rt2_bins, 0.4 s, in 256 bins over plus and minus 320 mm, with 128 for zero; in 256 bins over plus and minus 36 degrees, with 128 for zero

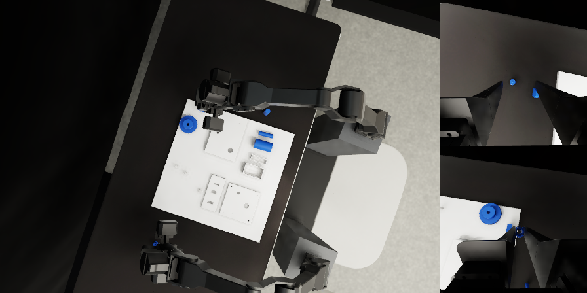R 529 -115 79, 51 12 -85, 24 -97 0, 12. L 504 369 61, 51 12 -85, 28 -96 3, 57. Camera 414 40 1196, 2 -4 -100, -93 -38 0

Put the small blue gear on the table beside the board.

0 118 74 115 128 128 77 255 128 128 128 128 128 128 85
